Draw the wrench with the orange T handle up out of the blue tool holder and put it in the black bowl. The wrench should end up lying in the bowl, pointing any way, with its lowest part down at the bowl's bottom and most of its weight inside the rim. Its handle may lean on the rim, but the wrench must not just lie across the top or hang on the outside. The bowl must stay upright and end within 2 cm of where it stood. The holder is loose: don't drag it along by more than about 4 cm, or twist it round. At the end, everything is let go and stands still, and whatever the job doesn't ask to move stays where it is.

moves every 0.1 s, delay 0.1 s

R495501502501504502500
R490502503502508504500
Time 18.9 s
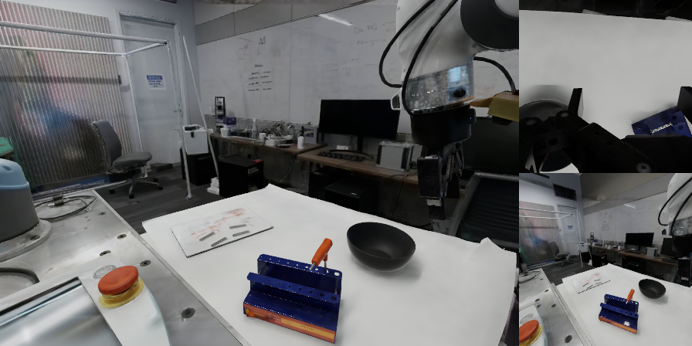C518 R579551341521597489427508432088e652443276

R482504506504515507500
R476507507505520509500
R473509508505523511500
R473511508505524511500
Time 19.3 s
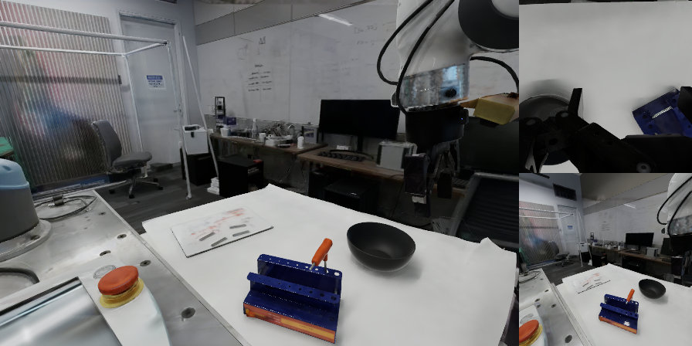C518 R574551343514599491419506441088e651443276

R474512507505525512500
R474512507505525512500
R474512506505526512500
R474512506505526511500
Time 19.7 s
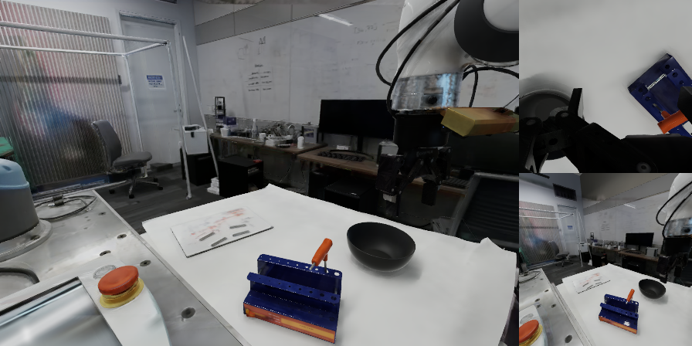C518 R566554345501600494408499461088e650443277

R475512506505526511500
R475513507505525511500
R475514507505525511500
R476514507505525512500
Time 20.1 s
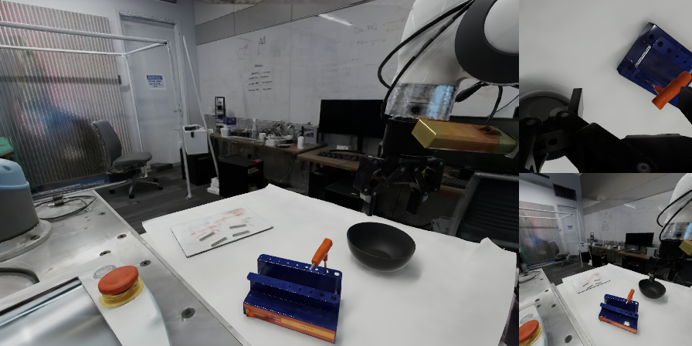C518 R558557348490600501402491483088e649443278

R476515507505525512500
R477515507505526512500
R478515507505526511500
R478515508506525511500
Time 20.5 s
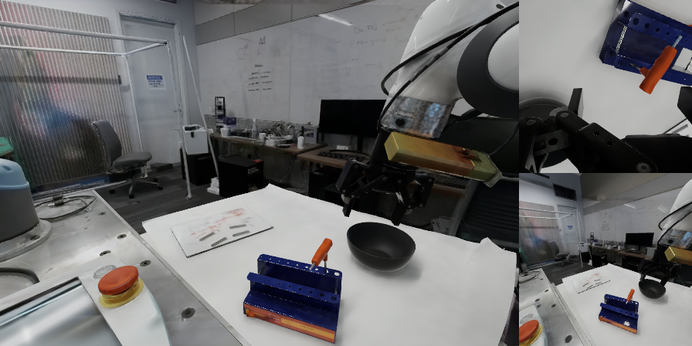C518 R550561350480597510402479506088e646443280

R479516509506524511500
R480516509506523511500
R486513506504518508500
R488512506503516507500
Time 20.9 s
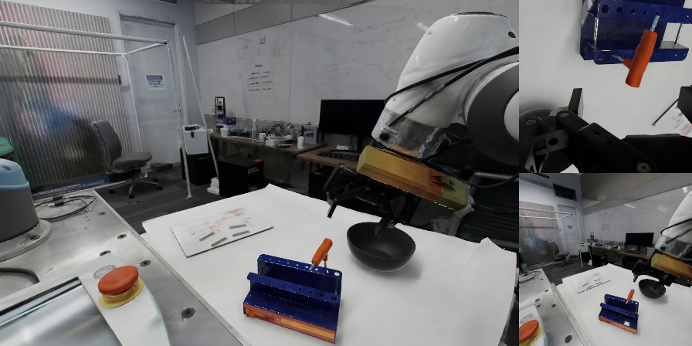C518 R543565352474594521409469526088e642444283

R489510505502514507500
R489508506503514507500
R489508505502512507500
R489507505502511506500
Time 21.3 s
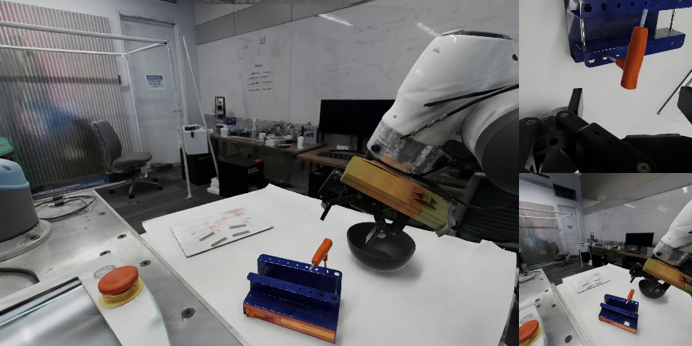C518 R540568354472592528415463537088e640445287

R488506505501510506500
R488505506501510506500
R488505506501509506500
R491504506501507505500
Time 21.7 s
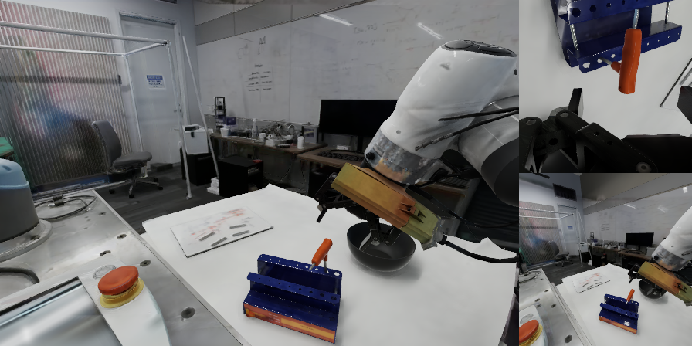C518 R538570354471590533420459544088e638446289

R493503505500504503500
R495501504500503503500
R495499503
R496499503
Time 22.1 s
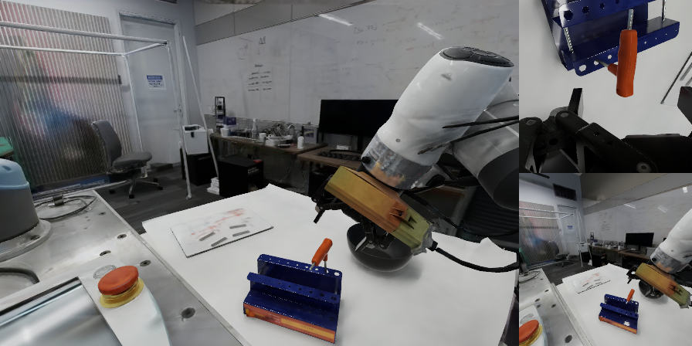C518 R537571355471589534423457547088e637447291

R497499502
R497500502
R498500501
hold
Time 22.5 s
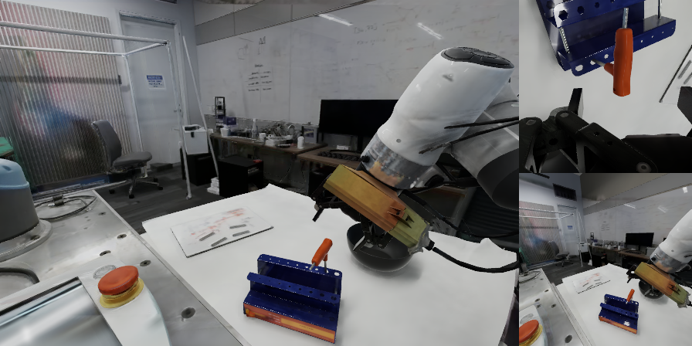C518 R536571356470589535424455548088e637447292

hold
hold
hold
hold
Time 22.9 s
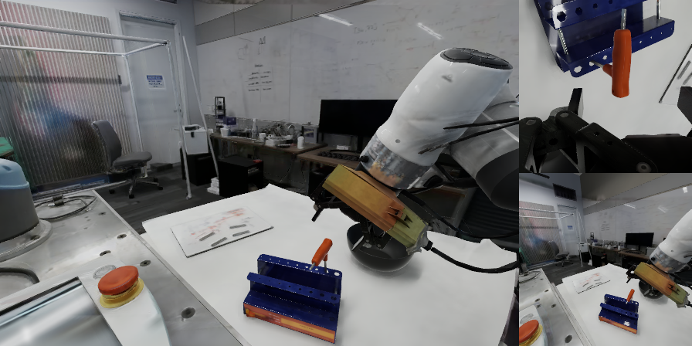C518 R536571355469589535424455548088e636447292

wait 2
R495507496
R490513493500499499500
R488515492
R488517496
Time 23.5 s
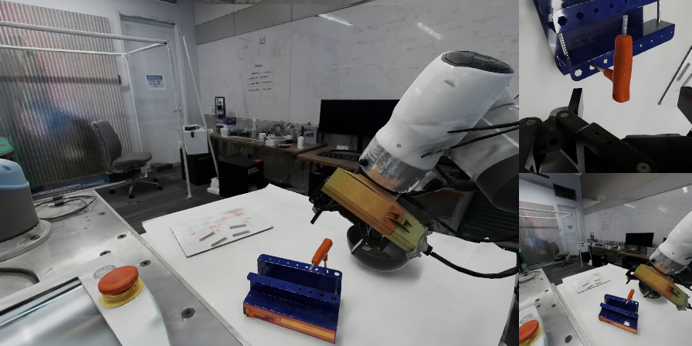C518 R535572354469588535424455547088e635447293

R490517501
R492515504
R493514505
R493512504
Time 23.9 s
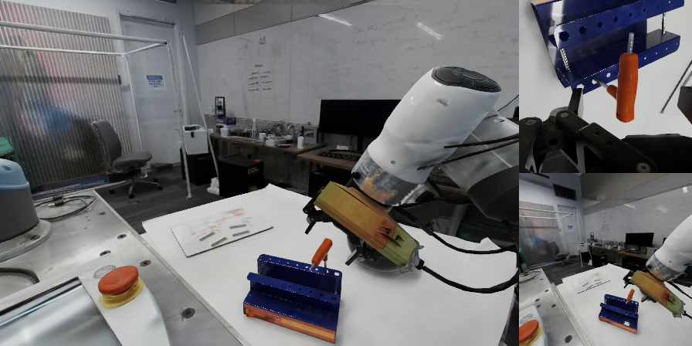C518 R532577353469589534424456547088e632449297

R493509503
R494509503
R495508504
R496506504
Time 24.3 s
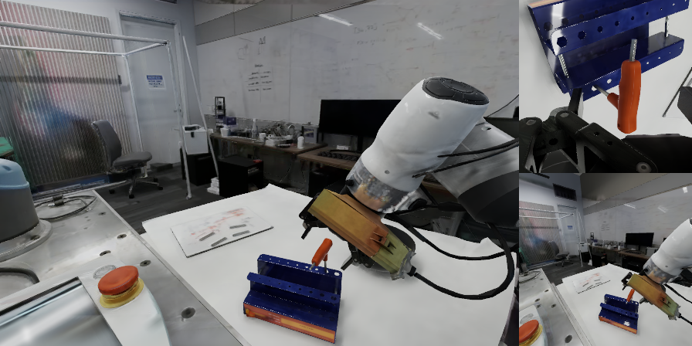C518 R531580354470589534423456547088e630451299

R497504503500500500460
R498502502500499500460
R498500501500499500460
R499500500500500500460
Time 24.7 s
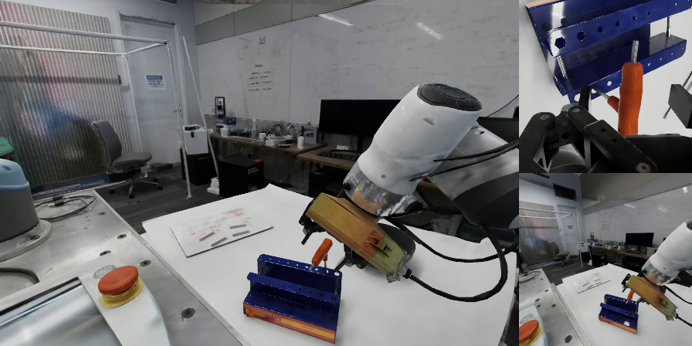C518 R530581355470589534423456547070e629452301

R499499500500500500460
R499500500500500500460
R499500500500500500460
R500500500500500500465
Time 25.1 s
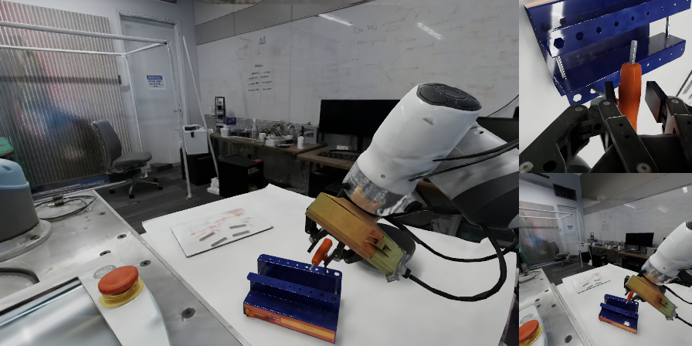C518 R530581355470589534423456547031e629452301

R500500500500500500474
R500500500500500500481
R500500500500500500481
R500500500500500500481
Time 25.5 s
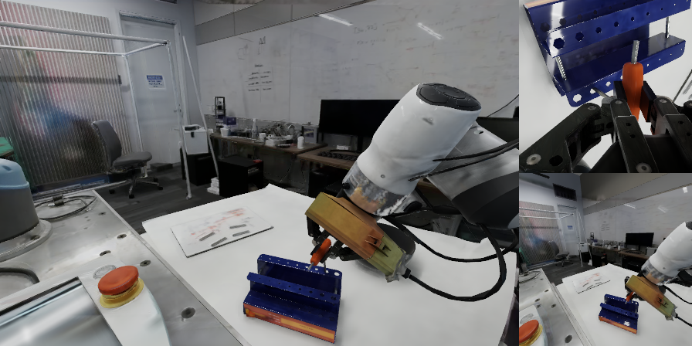C518 R530581355470589534423456547019e629452300

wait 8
R499491499
R498482499
R496466497
R496451496
R498441496
R502438495503499498490
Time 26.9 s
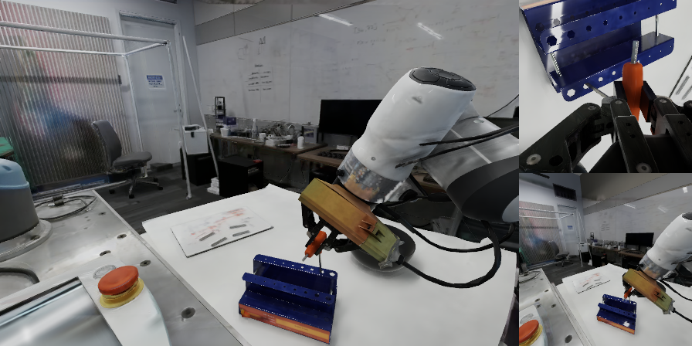C518 R526574354468589533425455548019e630450298

R508444495502499497490
R513451496502499497490
R522464505499498494490
R530475513497498492490
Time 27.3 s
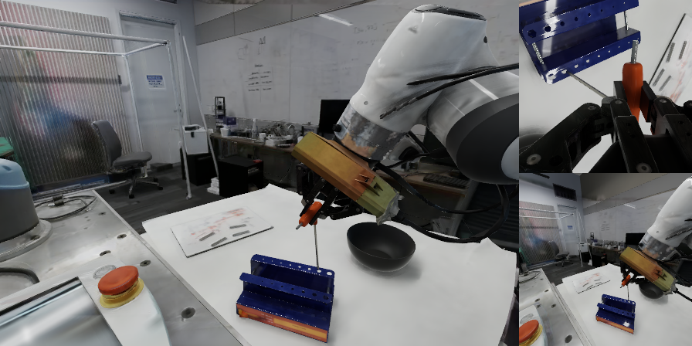C518 R524558354467588534425454548019e636446289

R535487524494497488490
R537494532492497485490
R532498532491497485490
R527502534489496484490
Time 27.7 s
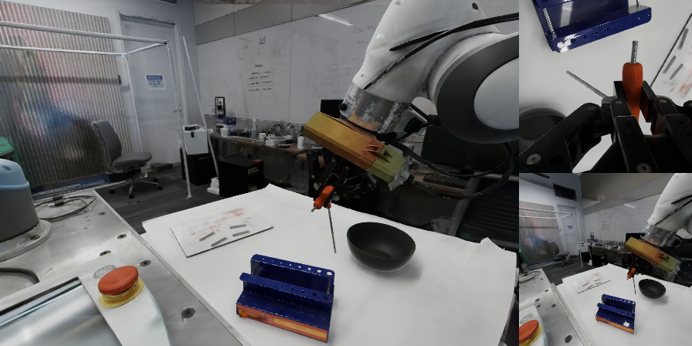C518 R533553362476593529421464549019e639445287

R523507535486495483490
R516508528487495486490
R513512531486495485490
R513515532485495484490
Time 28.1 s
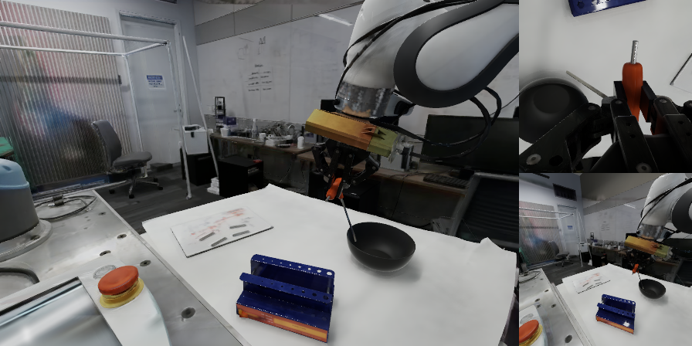C518 R541554372490597520416481550019e636447293

R510513524487496487490
R510514528486496486490
R513516530484496484490
R511513525486496486490
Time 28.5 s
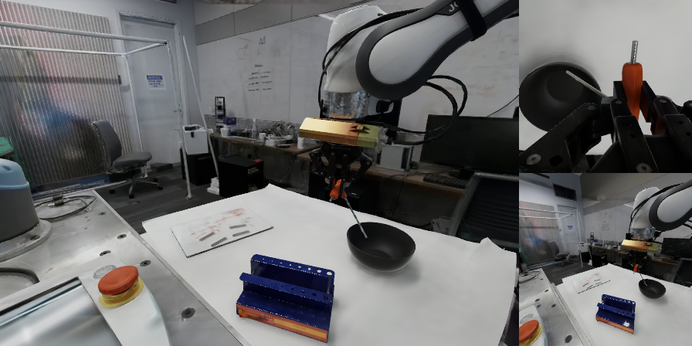C518 R546558380504599509413499550019e631452303

R513516529487495486490
R516519531486495485490
R516516527487495487490
R517518528488496487490
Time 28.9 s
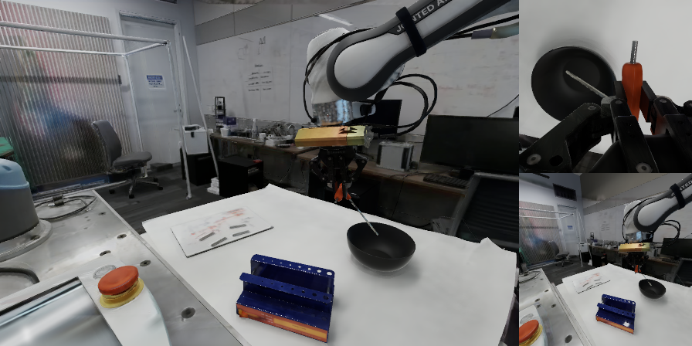C518 R551563388519598498414517548019e624460313

R518519526488496488490
R519518523489496489490
R516515520490496490490
R514512515491496493490
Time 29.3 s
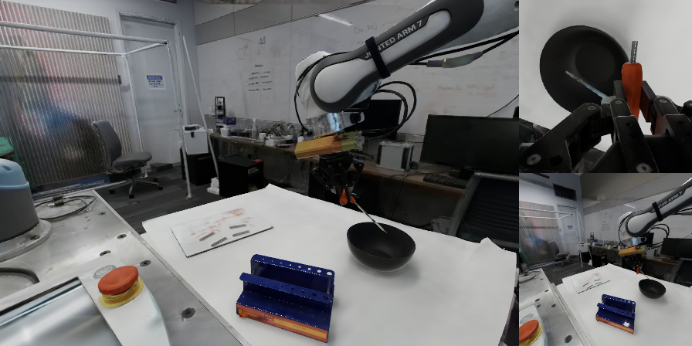C518 R557569396530595490416531544019e619469322

R511509511493497494490
R510506507494497496490
R509504504495497496490
R509502502495497497490
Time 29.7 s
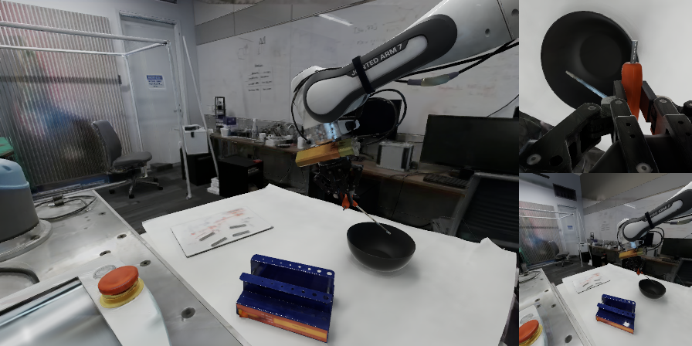C518 R560574400535593486418538542019e616476327

R509501502495497497490
R509501501495497497490
R510502502495497497490
R508501500495497498490
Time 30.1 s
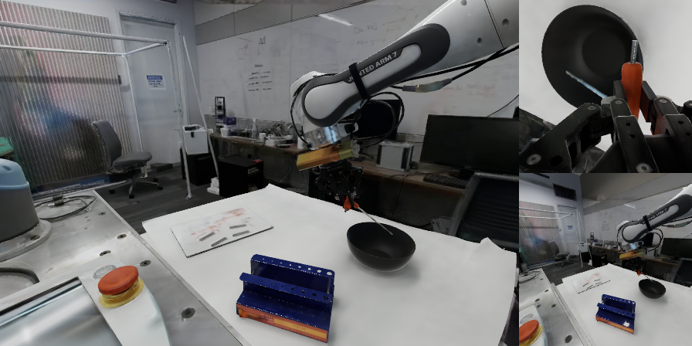C518 R562576402537592484418540541019e615479328

R506499499496497499490
R505497498496498499490
R504495497496498499490
R504494497497498499490
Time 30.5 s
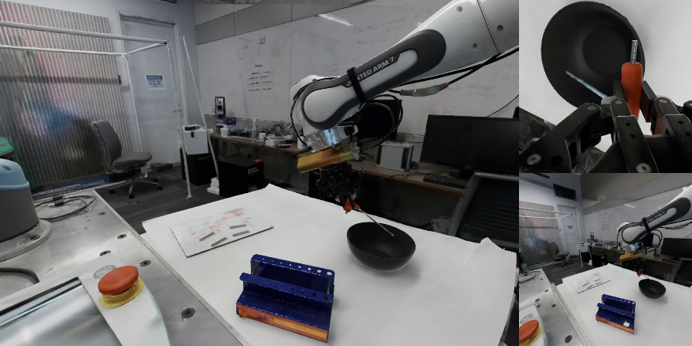C518 R562577402538591484419541541019e614480329

R504495497497498499490
R503496497497498500490
R502497498
R501499498
